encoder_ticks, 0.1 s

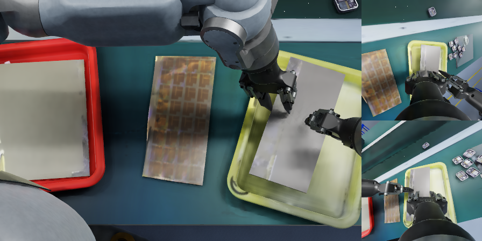R joints -108 -10 50 110 122 -31 16, 421 -337 73, 34 27 -90, 0 -96 -28, 43. L joints -4 -92 47 -74 -151 18 -71, 429 -262 72, 1 -41 -91, 1 -91 41, 33. Camera 75 -192 841, 33 11 -94, 34 -94 1
814,1936,2613,3301,3437,1700,2226,43,2007,1006,2579,1210,334,2249,1244,33

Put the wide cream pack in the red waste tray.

801,1911,2619,3339,3452,1724,2225,42,2024,1057,2572,1126,331,2197,1235,31
